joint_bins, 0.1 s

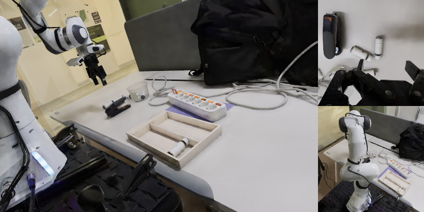R joints 43 31 0 -110 0 142 42, 458 429 129, 0 0 -100, -2 100 0, 89. Camera -19 -620 373, 56 73 -38, 68 -67 -29

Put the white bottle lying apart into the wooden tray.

128 133 128 129 128 132 128 143
